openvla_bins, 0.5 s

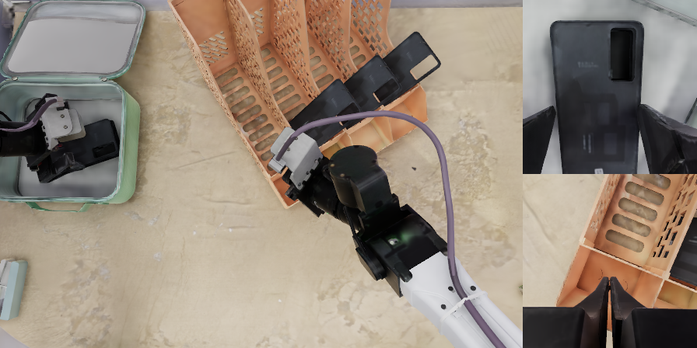R 57 6 623, -59 -35 73, 59 -80 9, 2. L -363 -54 696, 55 -8 83, 33 93 -13, 76. Camera 713, -2 -13 -99

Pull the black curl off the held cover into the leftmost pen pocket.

128 128 129 127 128 128 0 128 129 128 127 128 128 181
